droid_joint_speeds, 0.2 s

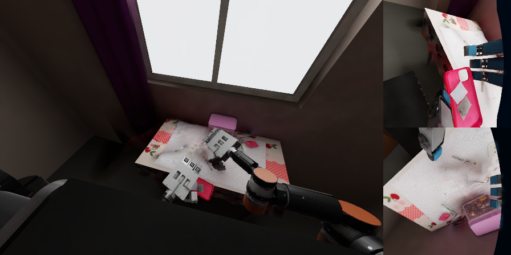R joints 145 -98 1 78 -9 -51 -137, 508 -59 115, 10 -49 -87, -98 -19 0, 142, tips -103 -34 149, -164 -200 127, -135 -219 124, -105 -237 123. L joints -81 -94 -20 85 -80 50 -74, 361 82 67, 16 25 -96, 97 13 19, 63, tips -101 53 142, -117 143 144, -87 155 141, -45 145 129. Torso joints 506. Base. Head 12 46. Camera 126 13 709, 68 15 -72, 22 -98 0

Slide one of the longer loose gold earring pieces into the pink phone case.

[0.00, 0.00, 0.00, 0.00, 0.00, 0.00, 0.00, 0.00, 0.000, 0.000, 0.000, 0.000, 0.000, 0.000, 0.000, 0.000, 0.000, 0.000, 0.000, 0.000, 0.00, 0.00, 0.00, 0.00, 0.00, 0.00, 0.00, 0.58, 0.000, 0.000, 0.000, 0.000, 0.000, 0.000, 0.000, 0.000, 0.000, 0.000, 0.000, 0.000, 0.000, 0.000, -0.004, 0.09, 0.00, 0.00]
